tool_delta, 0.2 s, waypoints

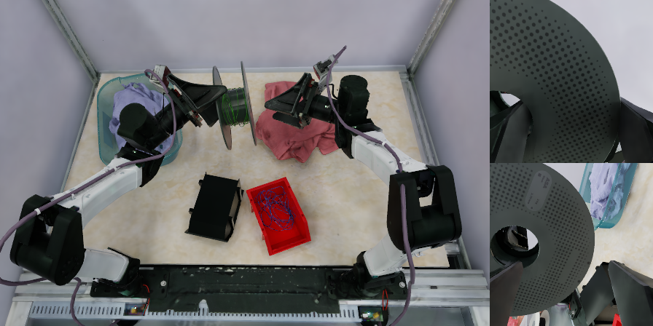R 46 680 543, -88 9 46, 26 91 33, 87. L -73 582 505, 78 -25 58, -7 -94 -32, 77. Camera 942, -4 87 49, 100 4 0

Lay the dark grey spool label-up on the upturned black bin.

R500500500500500500501 L500494500501500499459
